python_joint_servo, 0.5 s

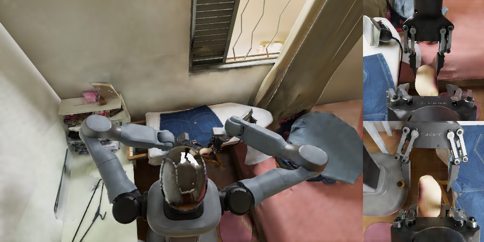R joints -130 -20 93 118 34 -32 -60, 347 -190 370, -3 33 -95, 100 8 0, 46. L joints 130 63 -82 -116 -91 9 4, 344 -152 378, 3 -74 -67, -100 -4 0, 75. Camera -152 16 1485, 55 -4 -83, -7 -100 0
right.servo_j([-2.269, -0.341, 1.617, 2.062, 0.587, -0.560, -1.054])
right.gripper.move(0.046)
left.servo_j([2.277, 1.102, -1.426, -2.024, -1.583, 0.152, 0.067])
left.gripper.move(0.075)

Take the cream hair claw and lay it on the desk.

right.gripper.move(0.000)
left.servo_j([2.298, 1.128, -1.430, -2.006, -1.584, 0.146, 0.051])
